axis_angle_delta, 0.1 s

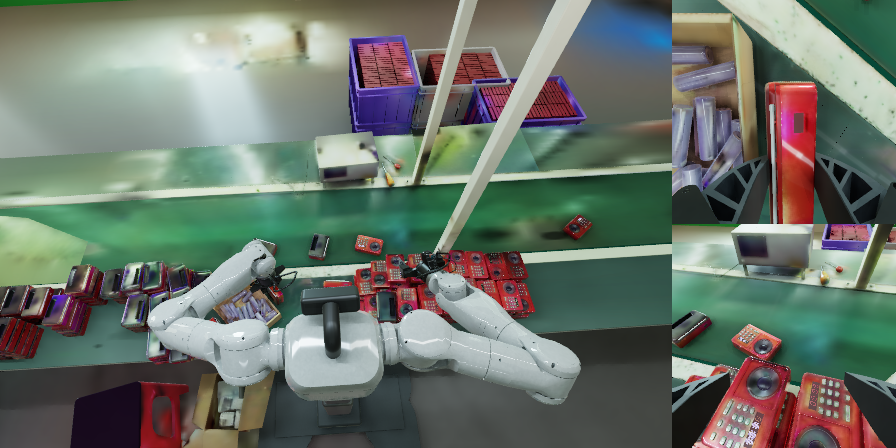R 353 -303 212, 77 24 -59, 27 -96 -4, 89. L 332 232 78, -1 0 -100, 62 -79 -1, 36. Camera -190 -9 1378, 52 -2 -85, -6 -100 -2

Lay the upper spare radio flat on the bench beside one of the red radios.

left position: 0.3 -0.1 0.4; rotation: -0.14 -0.96 0.23 0.5; gripper: 2.0
